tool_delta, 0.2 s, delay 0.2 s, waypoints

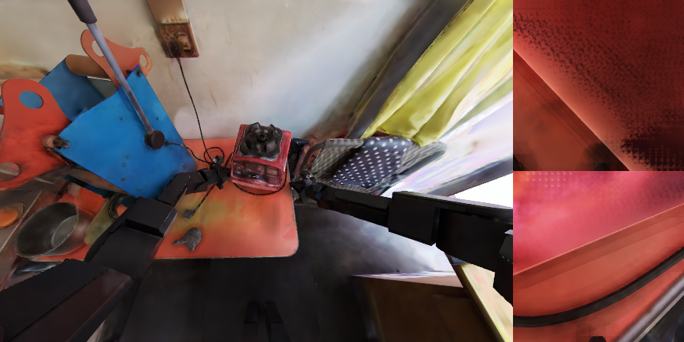R 154 642 305, -65 51 57, 66 1 75, 0. L -105 632 364, 73 44 52, 61 -7 -79, 0. Base. Camera 1381, 0 86 50, 100 0 0

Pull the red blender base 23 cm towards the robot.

R500503497500499500500 L499500500500500500500 B500500500
